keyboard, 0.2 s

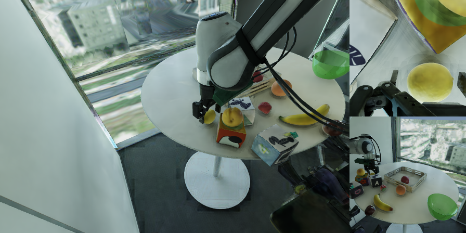R 82 467 457, 1 100 -1, -81 0 -59, 82. Camera 496, -8 70 71, 99 12 0

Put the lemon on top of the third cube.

> d1
